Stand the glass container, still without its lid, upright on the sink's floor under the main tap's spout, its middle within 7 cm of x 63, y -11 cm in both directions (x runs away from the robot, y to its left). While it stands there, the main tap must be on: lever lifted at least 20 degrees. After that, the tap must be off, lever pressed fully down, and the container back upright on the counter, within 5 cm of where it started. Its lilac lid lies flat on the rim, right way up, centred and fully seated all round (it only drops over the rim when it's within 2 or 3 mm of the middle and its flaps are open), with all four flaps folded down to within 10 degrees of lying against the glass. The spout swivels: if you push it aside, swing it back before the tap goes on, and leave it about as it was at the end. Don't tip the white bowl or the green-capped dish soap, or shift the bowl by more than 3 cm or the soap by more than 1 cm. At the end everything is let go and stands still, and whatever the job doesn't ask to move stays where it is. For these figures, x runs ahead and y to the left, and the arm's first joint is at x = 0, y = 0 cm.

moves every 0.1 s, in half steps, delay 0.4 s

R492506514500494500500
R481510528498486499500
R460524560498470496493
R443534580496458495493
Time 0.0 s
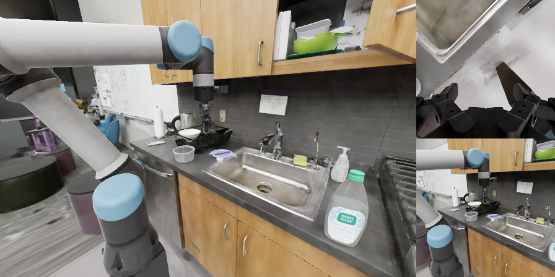C518 R493540396500600501509501400085

R428544601496448495488
R424546608493444496494
R421550614493442496489
R420552615493440496495
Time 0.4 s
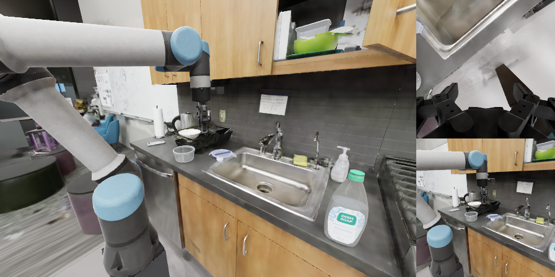C518 R489542403502600501520500402082

R420550615494440494489
R420548615494440494494
R420546615494442494488
R421546614494442494494
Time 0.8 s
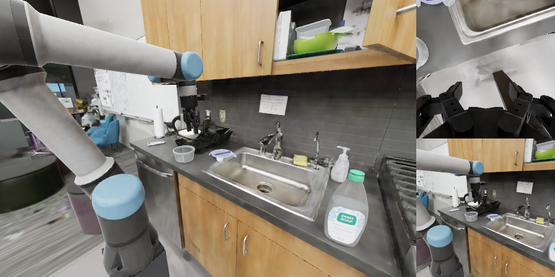C518 R476549422505600499552496415070

R423546615494442494489
R423548615494440494495
R422548616494440494489
R421548614494440494494
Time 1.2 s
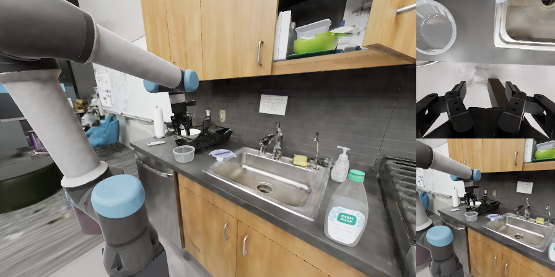C518 R462557443509600498579491440058

R424552613492436493486
R427558610492430493492
R448578588494450494493
R467594564497476498500
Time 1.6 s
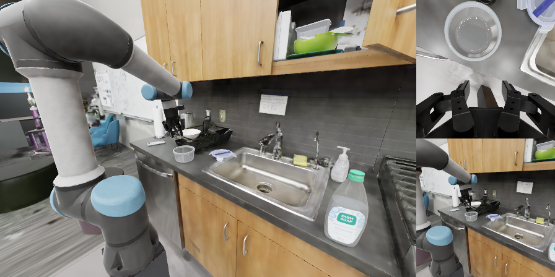C518 R448565464514599500595487473047

R490586529
R500566512
R504534498
R502518497
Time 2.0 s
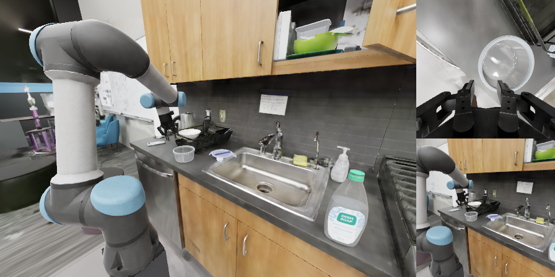C518 R437576483517598502598483508036

R499508495
R499506495
R500506496
R499504497
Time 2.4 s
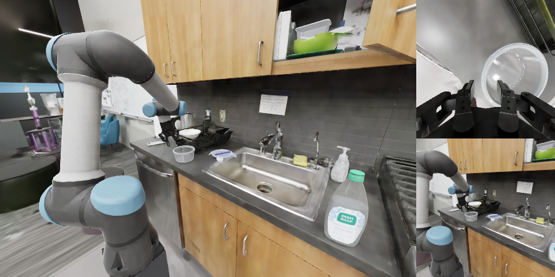C518 R436586486517598502598483509036

R499504497
hold
hold
hold
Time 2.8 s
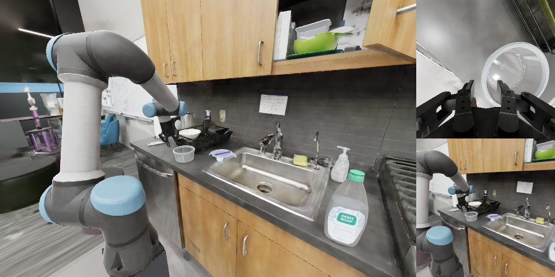C518 R436586485517598502598483509036

hold
R501516498
R502532497
R507556497
R512566500
R513562501
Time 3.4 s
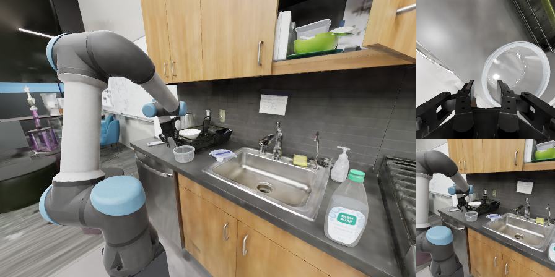C518 R436587485517599501598483509036

R511548502
R504524500
R502510501
hold
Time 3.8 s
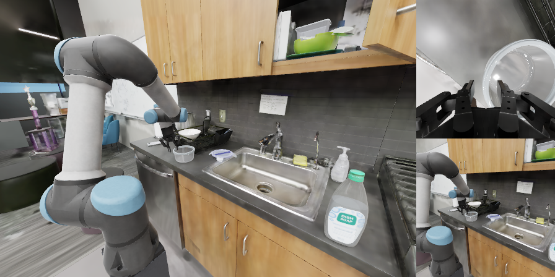C518 R437596485517599501598483509036

hold
R502500501500500500464
R502500501500500500464
R500500500500500500466
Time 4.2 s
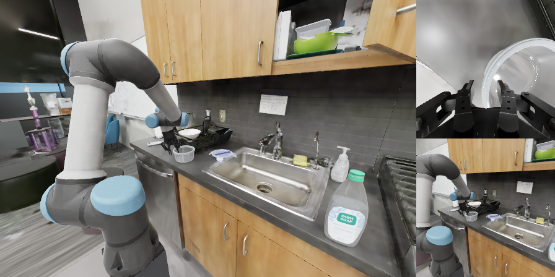C518 R438601485517599501598483509036

R500498500500500500480
R500500500500500500491
R500498500500500500492
R500498500500500500492
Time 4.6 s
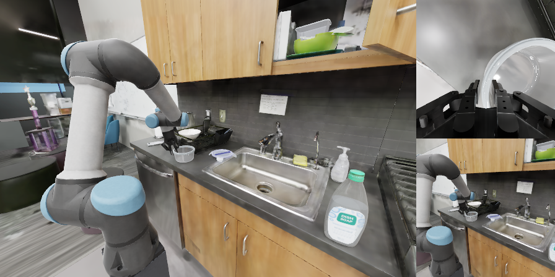C518 R438601485517599501598483509015

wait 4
R492486490
R483474481
R498444464
R519424453
R573432443
R612458445
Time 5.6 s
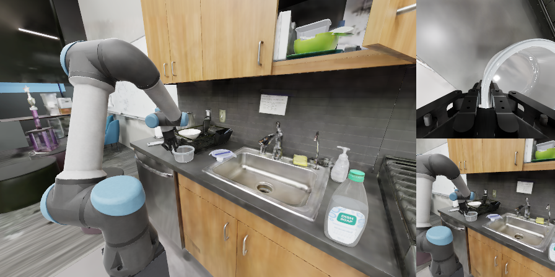C518 R438600484517599501598483509009

R641486447
R644490450
R643494448
R644494446
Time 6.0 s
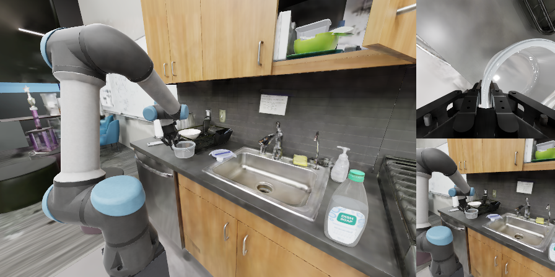C518 R444589475517599501598483509009

R641496442
R642496440503502499492
R639496438503504499492
R638496436503506499492
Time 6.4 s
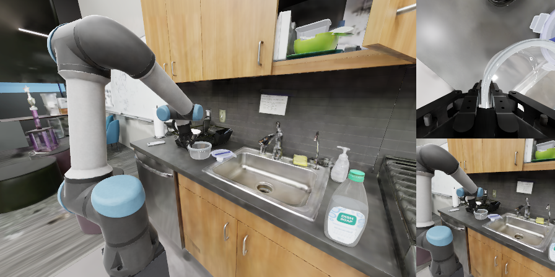C518 R470588466517599500598483509009

R638496433501506498492
R637496430501506498492
R633512433501506498492
R632528434500506500492
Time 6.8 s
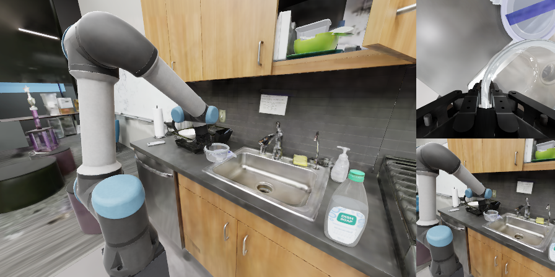C518 R495588455517599501598483507009

R619566445
R606590451
R590616463
R584622464
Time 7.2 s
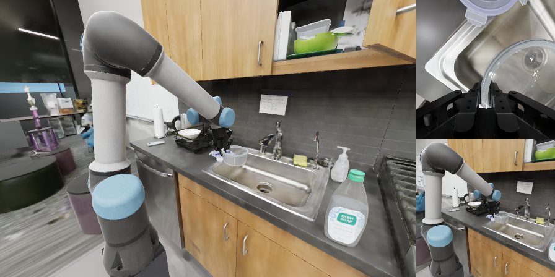C518 R519589443517599500598483504009

R566624472
R554620476
R529594487
R514572492
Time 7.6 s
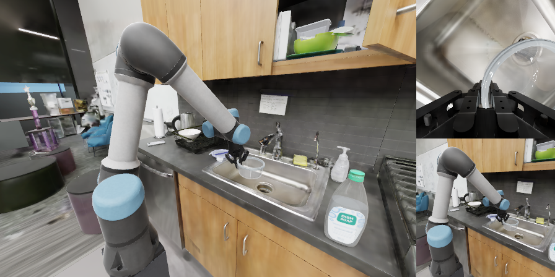C518 R538605434517599500599483503009

R501534498
R501516498
hold
hold
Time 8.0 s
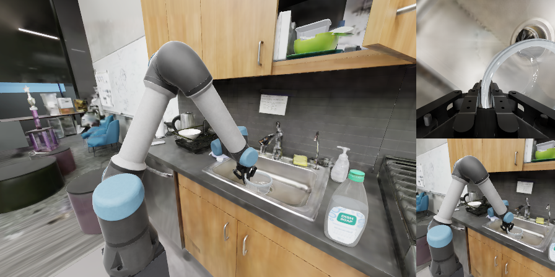C518 R546624430517599500599483503009

hold
R500508500
R500514500
R500518500
R500516500
R500512500
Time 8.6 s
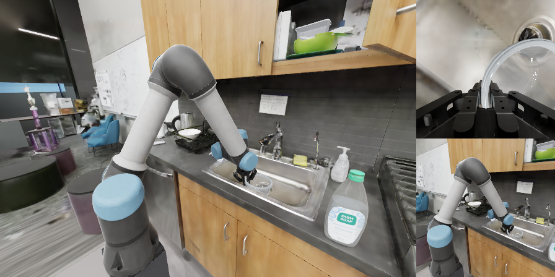C518 R546627430517599500599483503009

R498506499
R498502499500500500524
R498500499500500500524
R502500501501500498524
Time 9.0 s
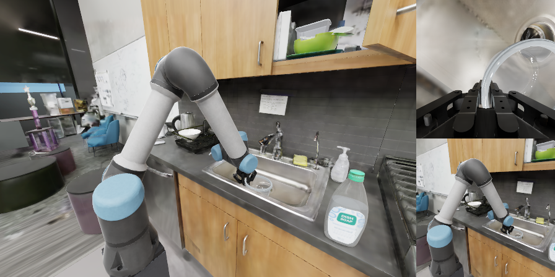C518 R546630430517599500599483503009

R500500500500500500513
hold
hold
hold
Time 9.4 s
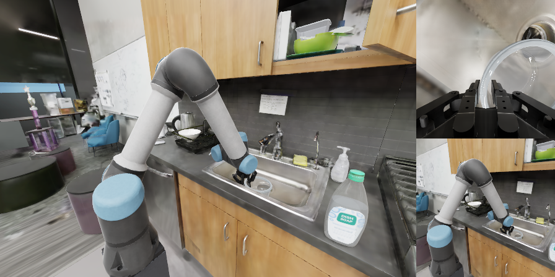C518 R546630430517599500599483503025

hold
hold
hold
hold
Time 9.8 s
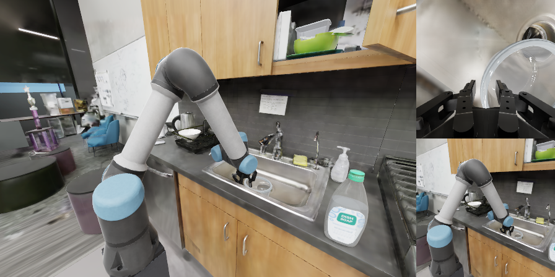C518 R546631430517599500599483503032

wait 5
R497480501
R495462501
R486418501503502499500
R477390500
R463362499513508501500
R454356498519514504500
R451352496526518504507
R451352496525518505507
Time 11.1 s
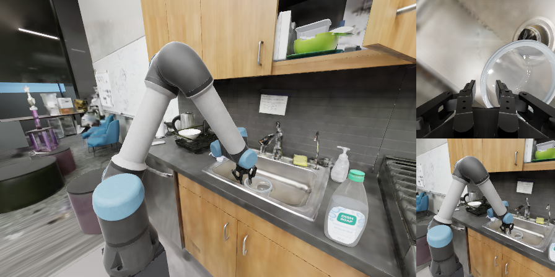C518 R545622430517599501599483502032

R455354497526518504510
R460352497526520506500
R486356503534522502506
R511360509543524498500
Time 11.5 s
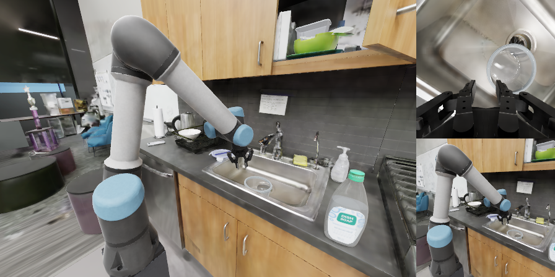C518 R537595430516598511599485492036

R546380516557528487500
R566396518567530482500
R591420524573530476500
R603430526573530476500
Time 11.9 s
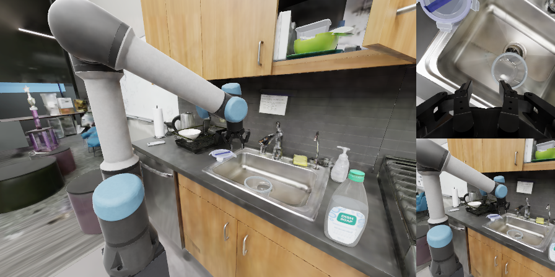C518 R532569430516595527597490478044

R612448534570530476500
R614462540566528479500
R622488556552522480500
R630504568537516480500
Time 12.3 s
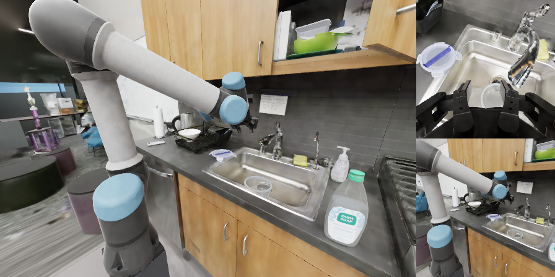C518 R545550434534574558590492457045

R627520576527512481500
R617528574526510483500
R584528559519508488500
R561522543514506492500
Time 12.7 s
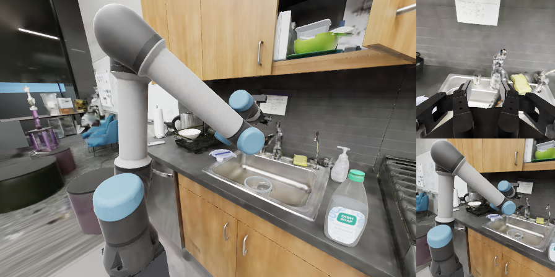C518 R566544442553542574581499442045

R527512521505502496500
R513510510
R498506503
R498506503
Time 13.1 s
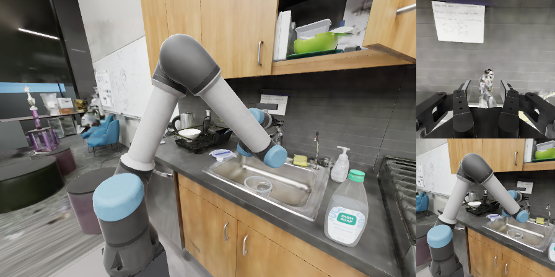C518 R585547453561525575577500437045

R499506502
R499506502
hold
hold
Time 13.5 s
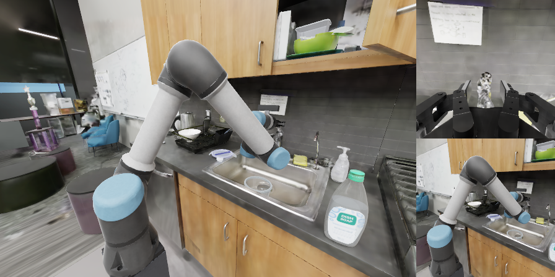C518 R588548455562523575577499436045

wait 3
R512504514493500508500
R525506529485500514500
R538508541478500517500
R541506545479500516500
R537506540488500509500
R528510535
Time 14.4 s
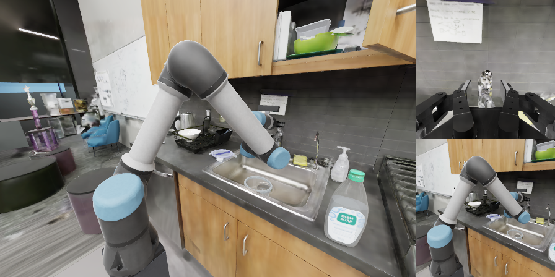C518 R589549457561526574577500436045

R517506519
R508502510
hold
hold
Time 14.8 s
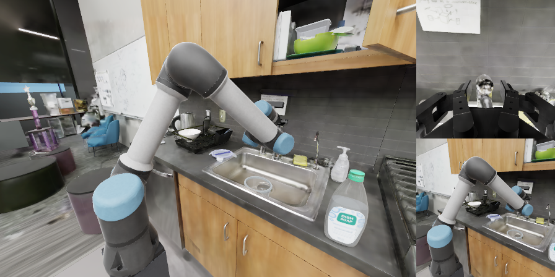C518 R595551464559539571577500436045

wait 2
R500498500500500500460
R500498500500500500460
R500498500500500500460
R500498500500500500472
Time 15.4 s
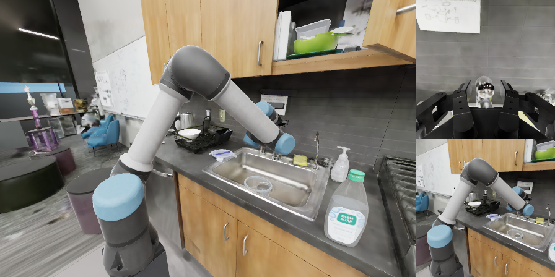C518 R597552466559539571577500436045

R500498500500500500478
R500498500500500500478
R500498500500500500478
hold
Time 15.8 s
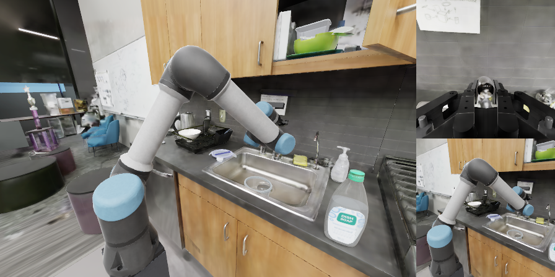C518 R597552466559539571577500436023

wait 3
R504492505
R508486510
R512480514
R514480515
R516480516
R516482516
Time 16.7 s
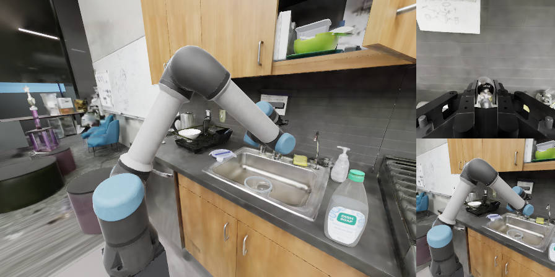C518 R597551466558539571577500436023

R514484515
R513486513
R513488510
R511490509
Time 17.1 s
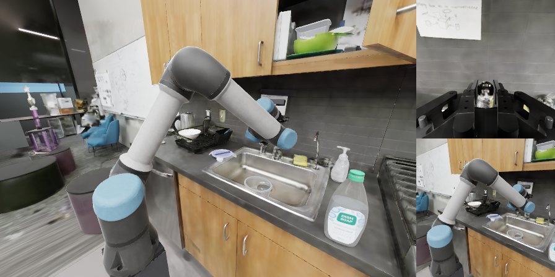C518 R599548470558539571577500437023

R507494504
R504496500
R504498498
R504498498
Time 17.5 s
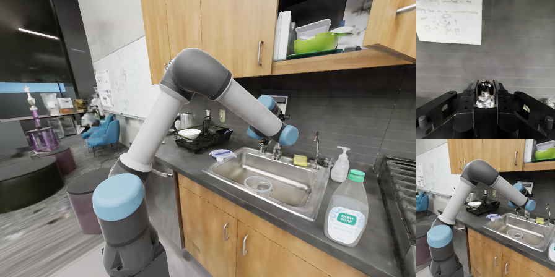C518 R601546472558540571577500437023

R504498498
R504498498
R504498498
R502498497
R502498497
R502498497
R502498497
R502498497
R502498497
R502498497
R502498497
R502498497
R502498497
R502498497
R502498497
R502498497
R502498497
R502498497
R502498497
R502498497
R498502492
R493508484
R489512479
R488514477
R487516478
R487518478
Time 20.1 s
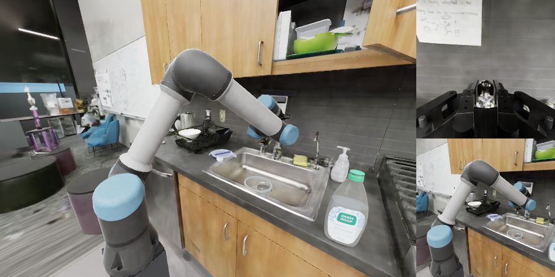C518 R601546472558539571577500436023

R489518479
R488518481
R491512488
R494506494
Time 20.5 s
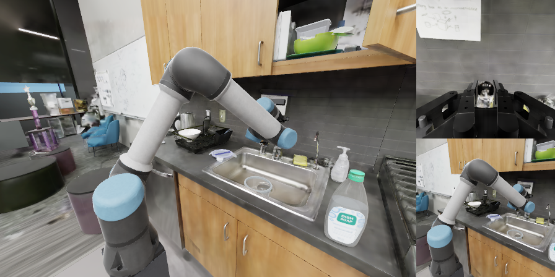C518 R599548469559539571577500436023

R497502498
R497502498
R497502498
R496502500
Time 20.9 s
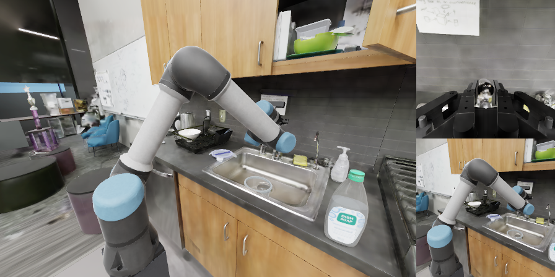C518 R598551467559539571577501436023

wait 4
R496500500
R496502500
R494504499
R494502499
R494504499
R496502500
R496502500
R496500500
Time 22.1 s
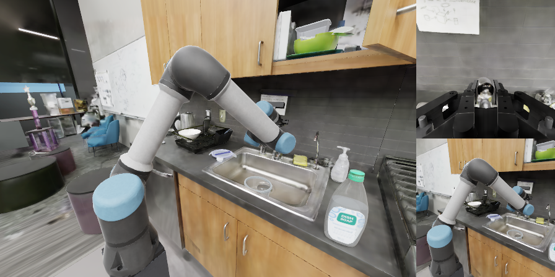C518 R597552466559539571577500436023

R497500501500498500520
R497500501500498500520
R496500502500500500520
R497500501500500500513
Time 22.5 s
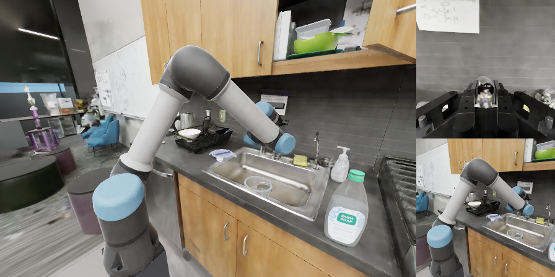C518 R597552466559539571577500436023

hold
hold
hold
hold
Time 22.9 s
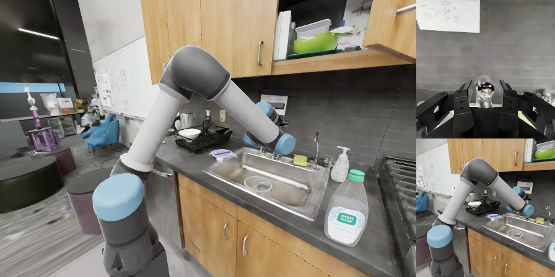C518 R597552466559540571577500436042

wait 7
R487492487
R477484472
R450464440
R433452416
R400458401490496501500
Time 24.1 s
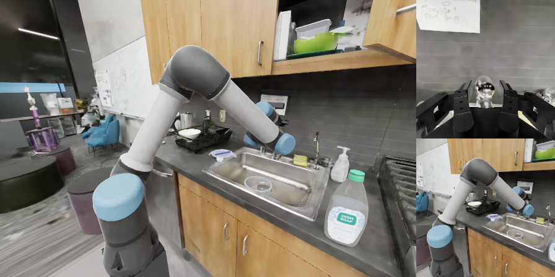C518 R597552465558539571577500436042

R386474406481490505500
R365508422460480513500
R361526436446474521500
R354544448436470525500
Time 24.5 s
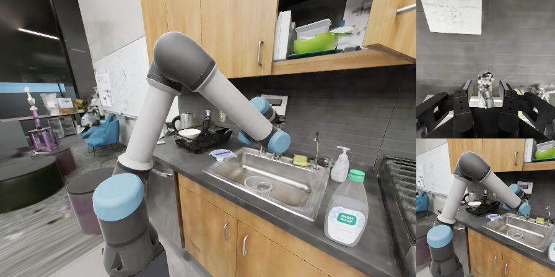C518 R587546455558540571577501436042

R355548451437470523500
R360562454436468525500
R369570455434466526500
R401596462435466519500
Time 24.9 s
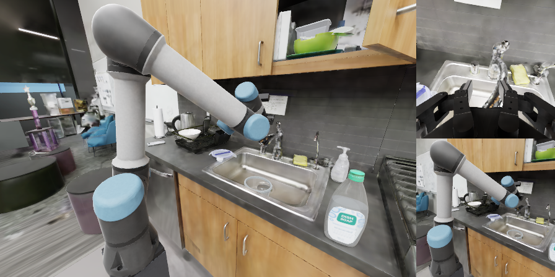C518 R563548441545563564585494447042

R431616471440468511500
R485640486452470502495
R515650495459474499495
R541656501465474496493
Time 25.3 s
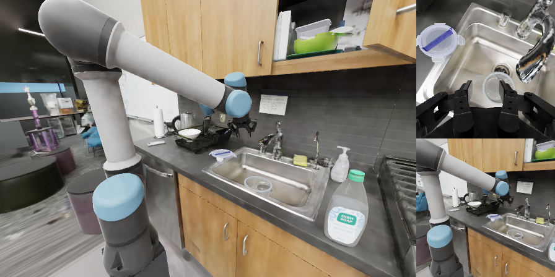C518 R538560432522590539594491468042

R545656503465476496500
R545650503477482496500
R539644505485488498500
R527610502494496499500
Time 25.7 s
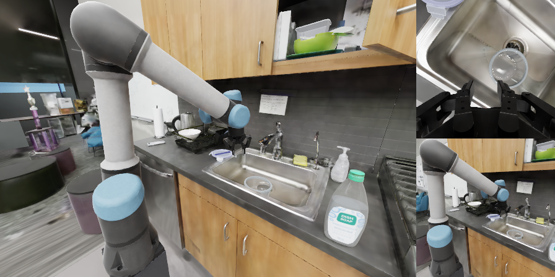C518 R535584430516598513598486489037

R518582501
R509538501
R503520499
R501504498
